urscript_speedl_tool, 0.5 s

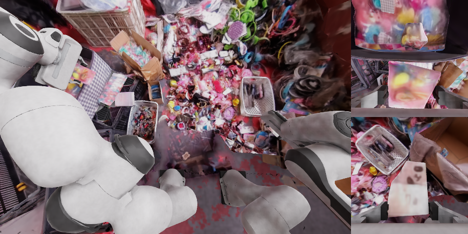R 456 565 34, 14 99 1, 63 -8 -77, 60. L -434 432 282, 14 99 -1, 23 -2 97, 71. Camera 859, -4 98 19, 100 4 0

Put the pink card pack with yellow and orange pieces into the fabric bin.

speedl(in_tool([0.180, 0.197, 0.015, -0.08, -0.05, 0.63]), a=5) # right
rq_move(65) # right
speedl(in_tool([0.111, -0.105, -0.007, -0.01, -0.01, 0.00]), a=5) # left
rq_move(30) # left
